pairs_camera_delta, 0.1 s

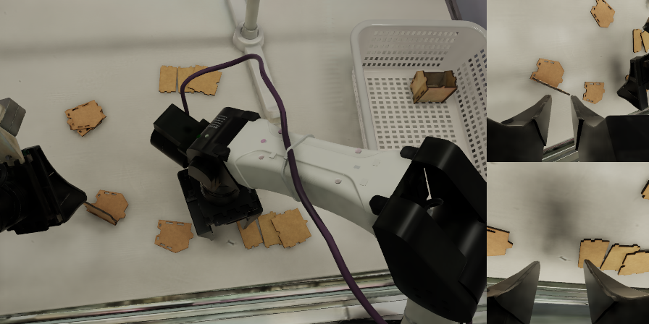R -29 103 703, -7 37 93, 94 -29 19, 51. L -243 46 606, 26 -33 91, 93 -17 -33, 22. Camera 719, 9 -37 -93

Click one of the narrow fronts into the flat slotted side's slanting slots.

R: position x=+14 y=-8 z=-5 rotation rx=+0.2 ry=-0.2 rz=+0.5 grip=+1 | L: position x=+0 y=+0 z=+0 grip=+1
